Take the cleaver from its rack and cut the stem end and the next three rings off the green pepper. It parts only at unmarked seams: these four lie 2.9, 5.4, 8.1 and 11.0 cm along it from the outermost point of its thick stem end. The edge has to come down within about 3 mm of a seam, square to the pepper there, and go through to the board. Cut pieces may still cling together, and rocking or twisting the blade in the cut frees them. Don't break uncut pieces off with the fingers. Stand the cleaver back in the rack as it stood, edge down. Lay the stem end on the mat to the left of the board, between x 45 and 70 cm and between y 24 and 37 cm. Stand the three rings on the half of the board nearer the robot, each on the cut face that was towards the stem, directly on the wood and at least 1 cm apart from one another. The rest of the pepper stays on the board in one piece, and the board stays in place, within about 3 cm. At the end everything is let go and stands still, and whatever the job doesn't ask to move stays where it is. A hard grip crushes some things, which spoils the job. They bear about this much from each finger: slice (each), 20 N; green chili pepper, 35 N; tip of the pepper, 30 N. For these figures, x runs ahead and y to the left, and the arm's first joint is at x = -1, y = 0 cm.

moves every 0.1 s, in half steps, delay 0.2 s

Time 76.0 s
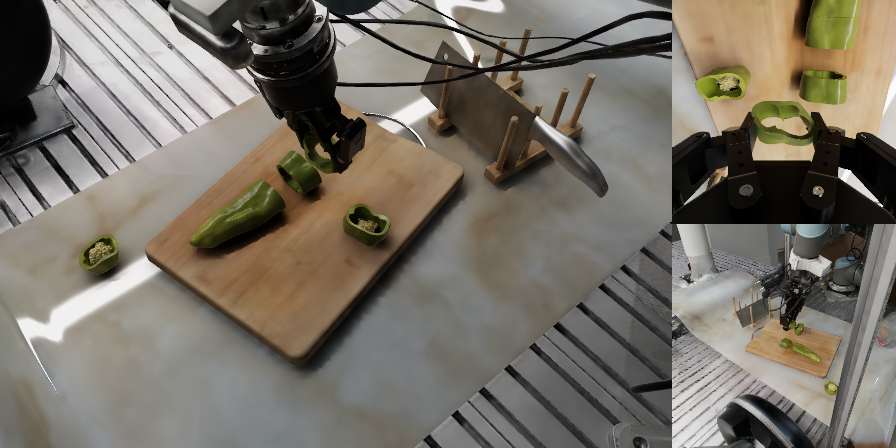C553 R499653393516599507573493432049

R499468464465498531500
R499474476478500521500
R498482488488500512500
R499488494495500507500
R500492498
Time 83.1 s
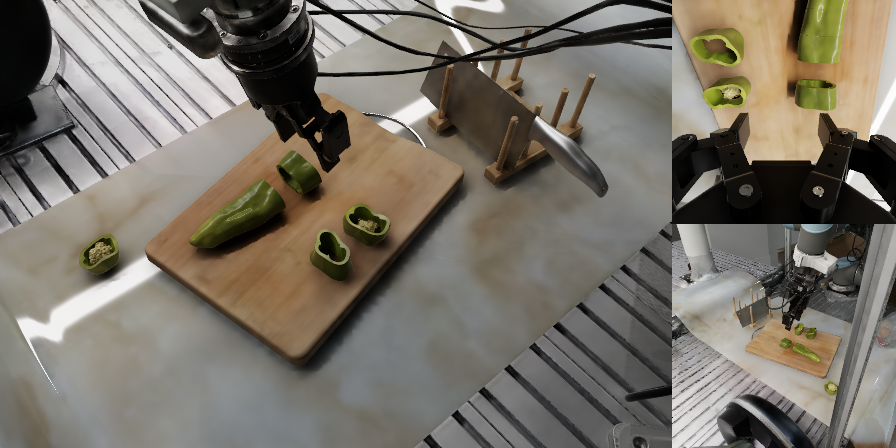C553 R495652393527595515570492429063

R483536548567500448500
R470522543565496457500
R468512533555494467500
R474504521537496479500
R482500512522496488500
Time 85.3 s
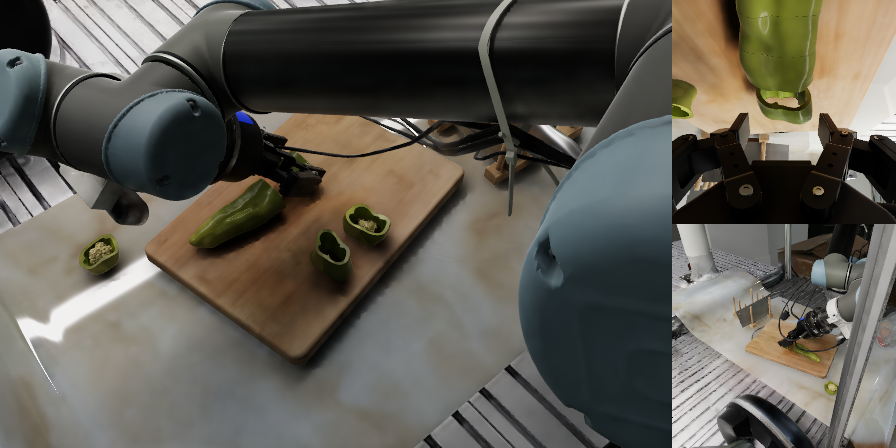C553 R492664401552571548568500427063

R502522500
R502514500500500500481
R502508500500500500481
R502504500500500500481
hold
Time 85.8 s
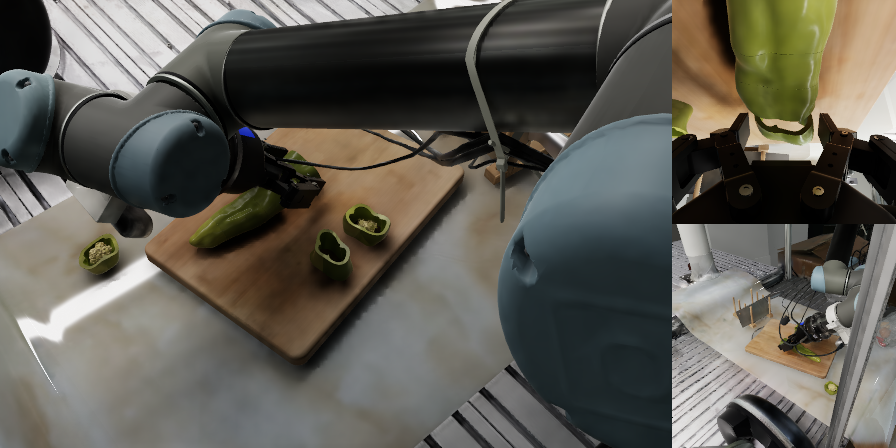C553 R492668401552571548568500427063

R502466500500500500492
R502430500
R501424485490498510500
R499424474480498520500
R498438460467498529500
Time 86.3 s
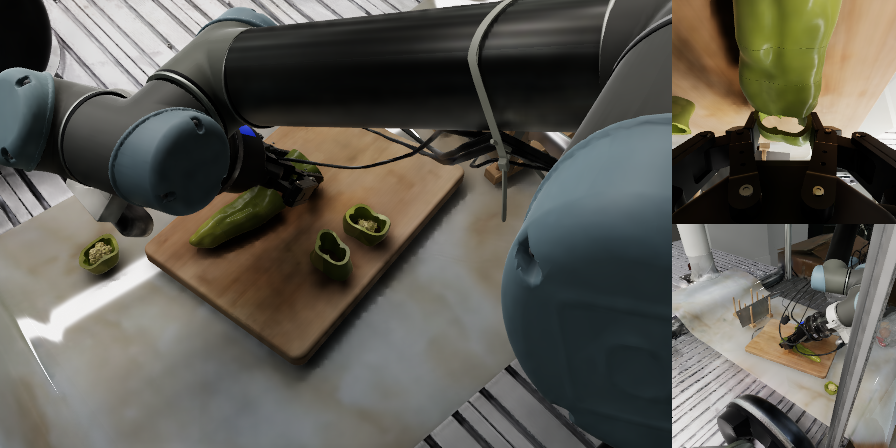C553 R492664401552571548568499427044

R499450451460496534500
R498458447456496537500
R497462444455496539500
R497462444455496541500
R497462444455496541500
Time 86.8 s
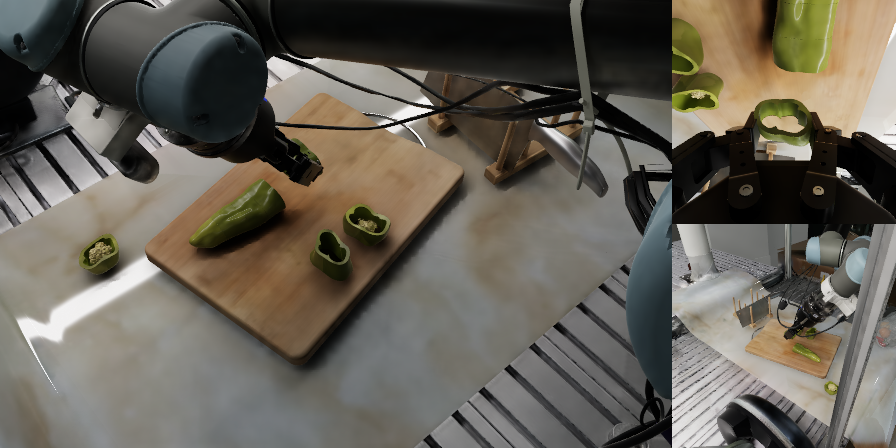C553 R492657394539586534570497428044

R497462442455496541500
R497462442455496541500
R497462442455496539500
R497462442455498539500
R497462442455498539500
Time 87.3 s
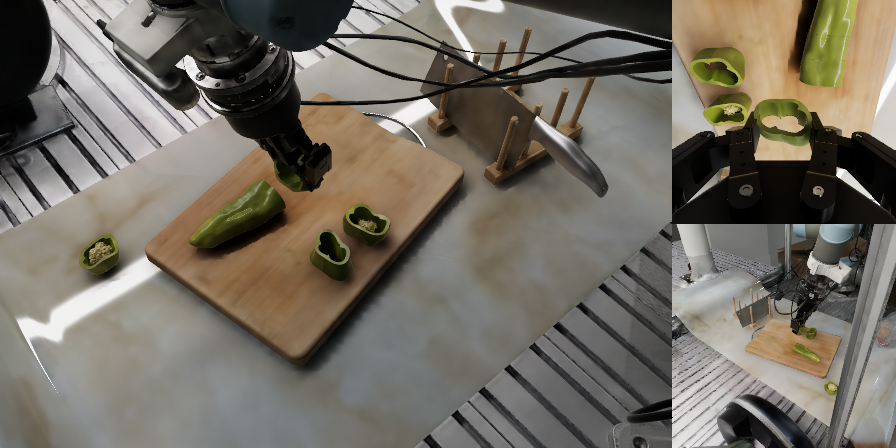C553 R491652385519597512572495431044

R497460442453498542500
R497468456465498531500
R498476470476498523500
R499484484486498513500
R500490492493500507500
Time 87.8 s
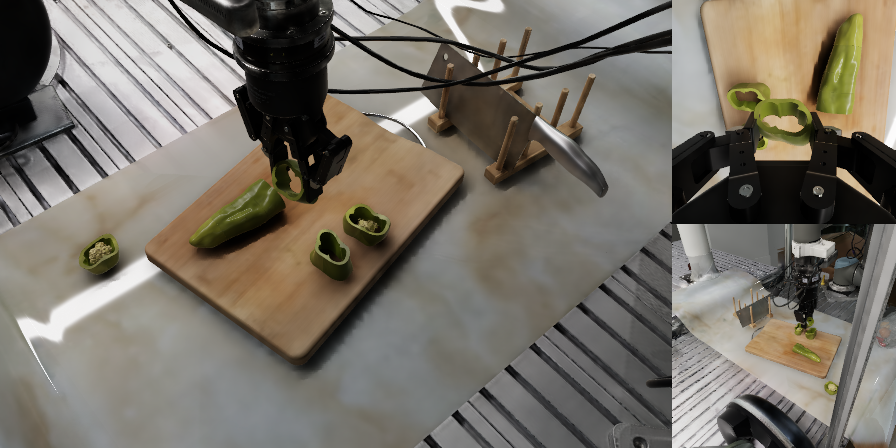C553 R491648377501600490574493433044

R501494496
R502494498
R500496500
hold
hold
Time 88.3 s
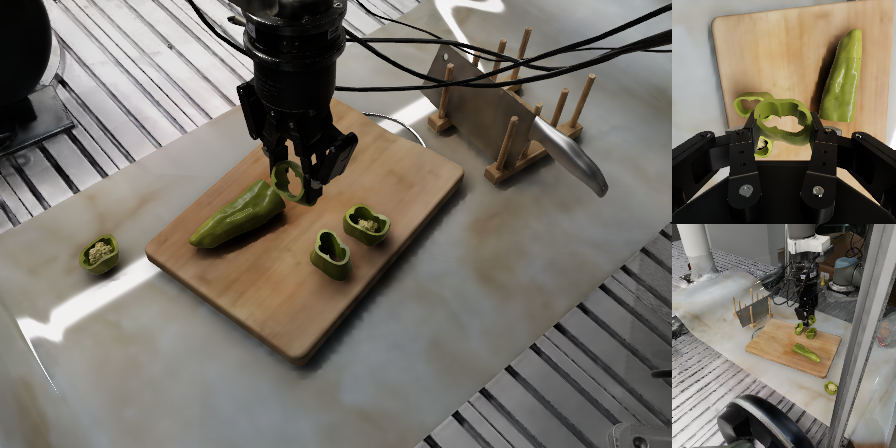C553 R491646376497599487574493433044

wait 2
R500508492493498505500
R499518482486498511500
R499526474479498518500
R499526474481498516500
R501526471479498518500
R498528470478498521500
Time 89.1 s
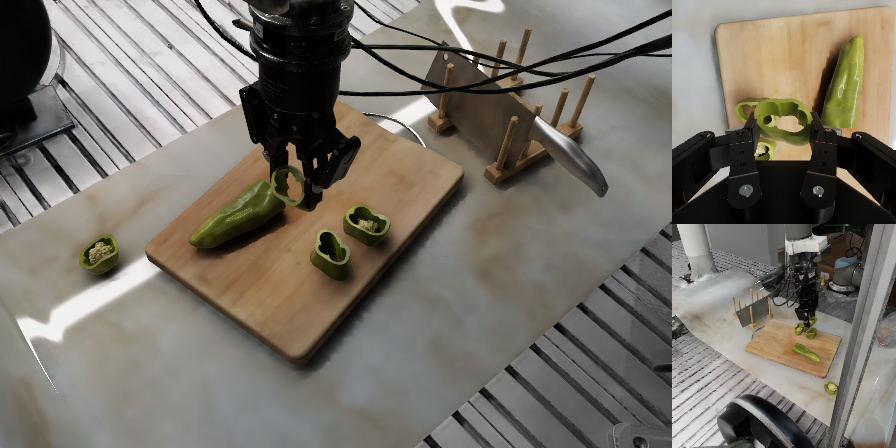C553 R491648374493598482575493434044

R500530467474498523500
R499526472477498519500
R498528470476498521500
R498528470476498521500
R499534465474498521500
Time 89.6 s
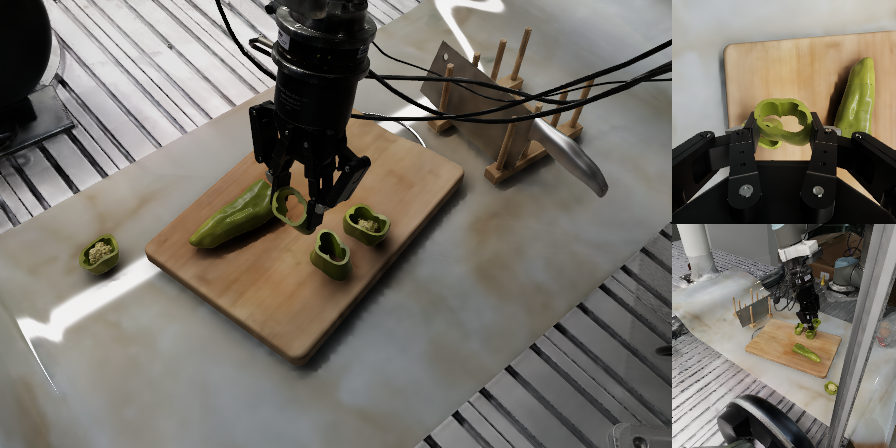C553 R491652370483594470576494436044

R501528471477498519500
R500530469475498519500
R500530469476498521500
R499534465472498522500
R499528472477500519500
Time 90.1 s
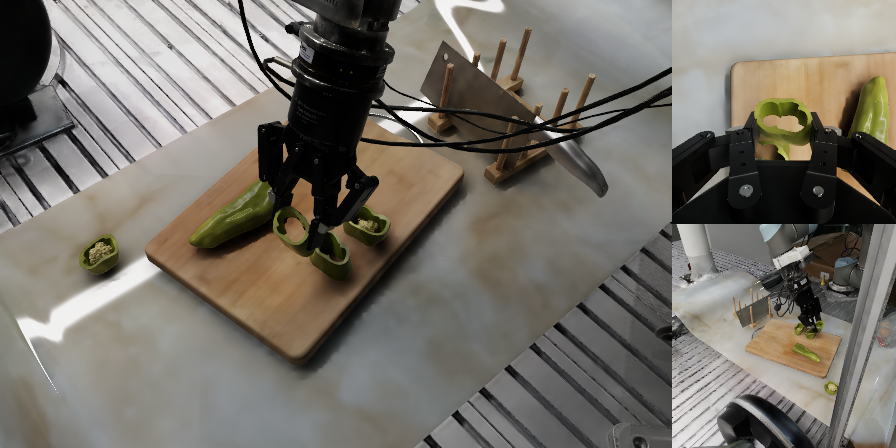C553 R490656366474587459578494437044

R498530470475500519500
R500530469476500521500
R499532465474498521500
R501528471477498519500
R499532476481498516500
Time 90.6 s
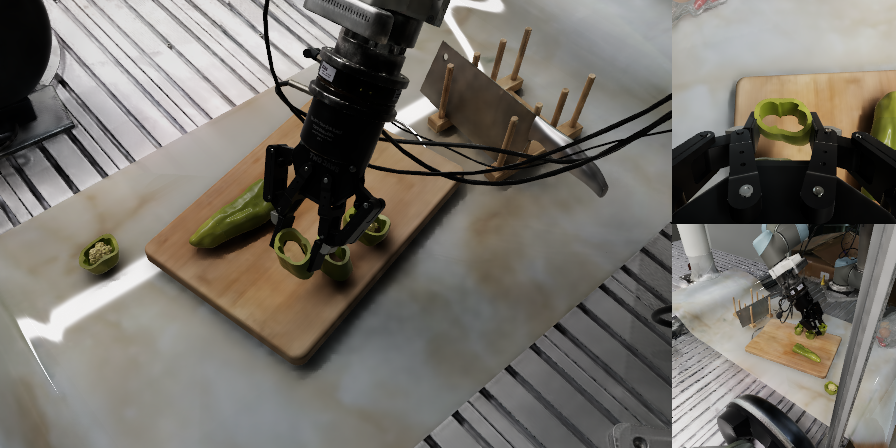C553 R490660361465578448579494438044

R500536480484500513500
R499542482486500511500
R500546482486500511500
R499542486488500511500
R500534490491500508500
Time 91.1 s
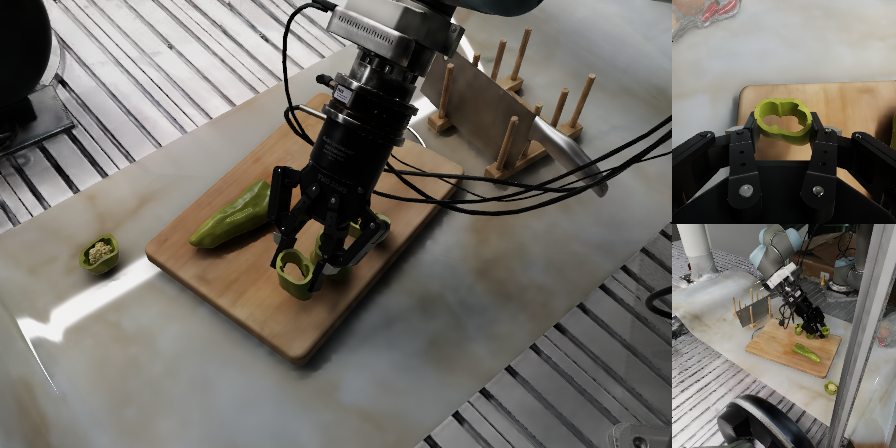C553 R490665358460570441579495439044

R500526492493500505500
R499516496
R499510496
R500506498498500500518
R500504498500500500518
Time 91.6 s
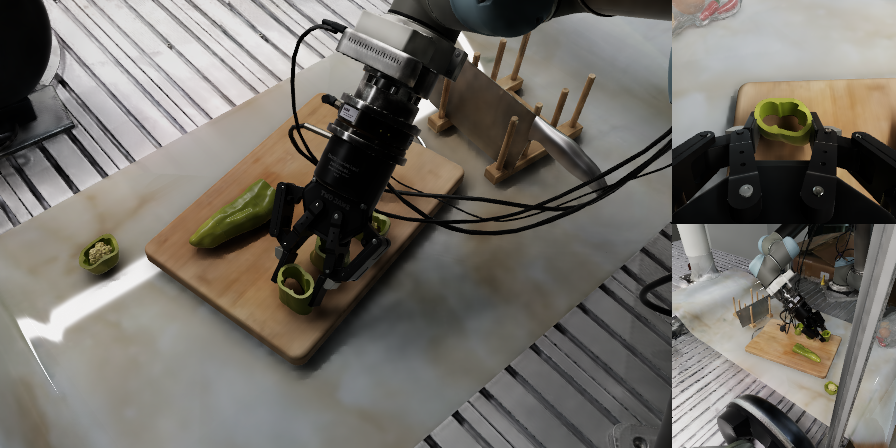C553 R490669357458567439580495440044

R505458503500500500518
R508412509500500500518
R511368514500500500508
R512336520
R514320520
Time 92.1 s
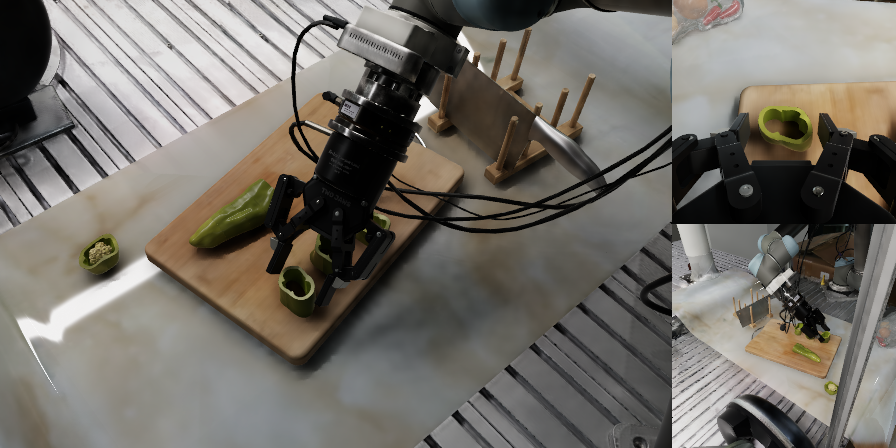C553 R491663357458566438580495440063

R511358516
R511354516
R508396511
R505428507
R505456505
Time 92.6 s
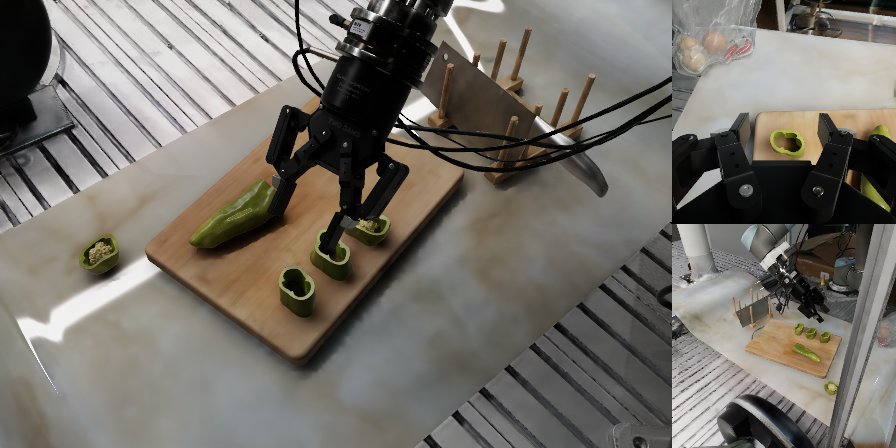C553 R492641360458566438580495440063

R503476504
R502488502
R502492502
R500496500
hold
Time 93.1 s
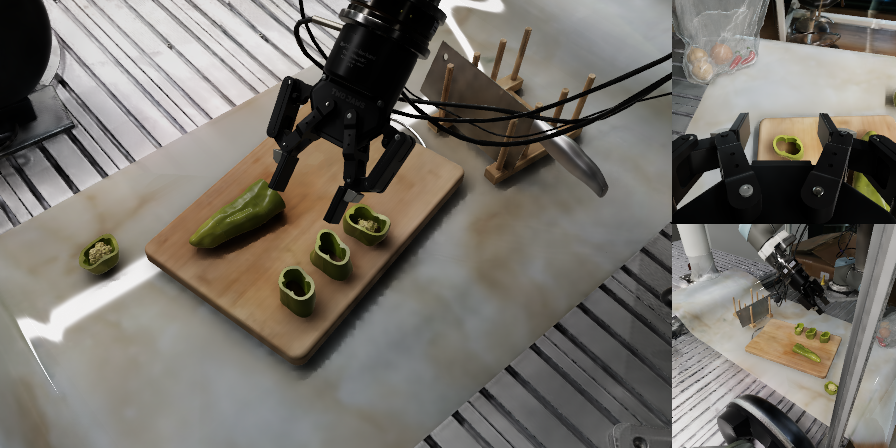C553 R493636360458566438580495440063

hold
hold
hold
hold
hold
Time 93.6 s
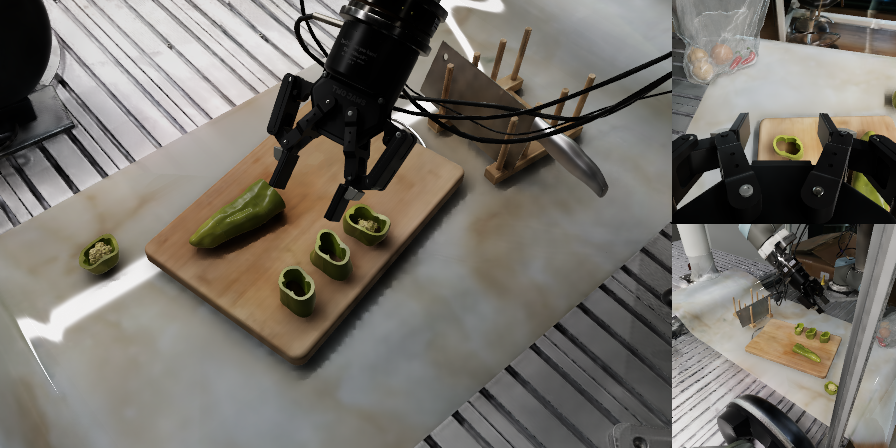C553 R493635360458567439580495440063

hold
hold
hold
hold
hold
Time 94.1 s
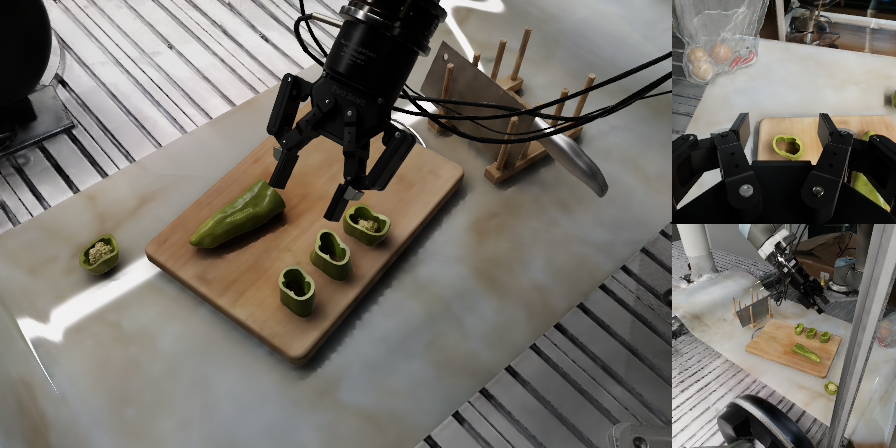C553 R493635360458567439580495440063

hold
hold
hold
hold
hold
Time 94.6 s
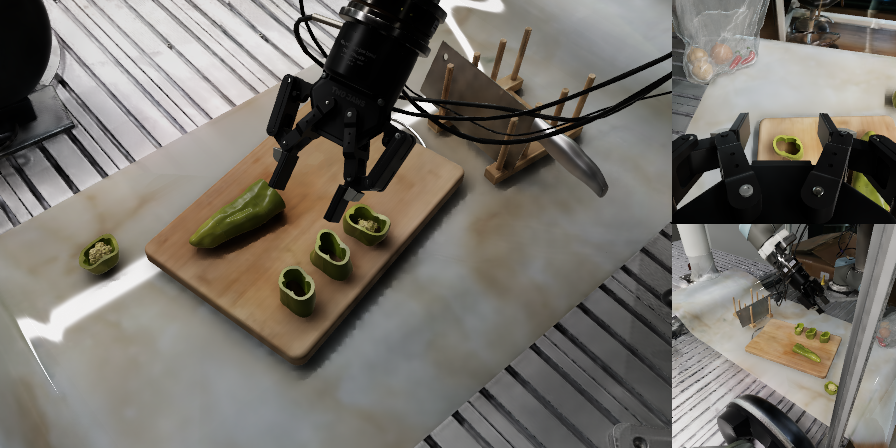C553 R493635360458567439580495440063

done
